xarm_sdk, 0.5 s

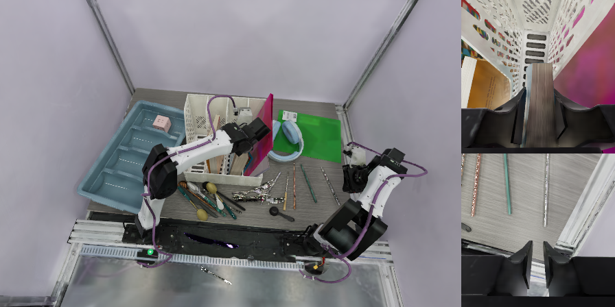R 199 -429 144, 39 13 -91, 30 -95 -1, 17. L 350 -16 172, 72 8 -69, 10 -99 0, 35. Camera -185 -2 978, 51 2 -86, 7 -100 2
right.set_servo_cartesian([198.8, -429.1, 143.8, -179.3, -24.1, 17.0])
right.set_gripper_position(164)
left.set_servo_cartesian([350.4, -16.2, 172.5, -179.7, -46.1, 5.7])
left.set_gripper_position(327)

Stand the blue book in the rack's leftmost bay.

right.set_servo_cartesian([198.7, -429.1, 143.8, -179.2, -24.1, 17.0])
right.set_gripper_position(173)
left.set_servo_cartesian([349.7, -0.4, 168.1, -178.8, -44.9, 4.2])
left.set_gripper_position(0)
